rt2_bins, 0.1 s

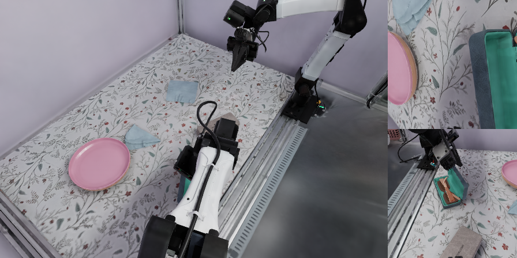R 213 -155 245, -17 92 -35, 98 17 -1, 3. L 173 188 124, 62 2 -78, -76 -22 -61, 0. Camera -42 428 714, 36 -50 -79, -81 -58 0

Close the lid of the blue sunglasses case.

0 128 127 128 128 128 127 248 129 129 123 129 127 128 255
